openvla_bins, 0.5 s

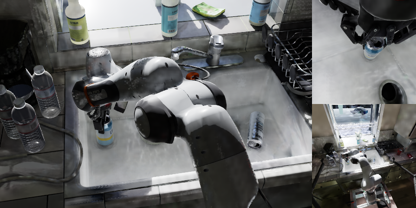R -200 82 1390, -4 72 69, 20 -67 72, 61. Camera 890, 0 -71 -71

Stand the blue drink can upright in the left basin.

128 131 131 129 127 127 174
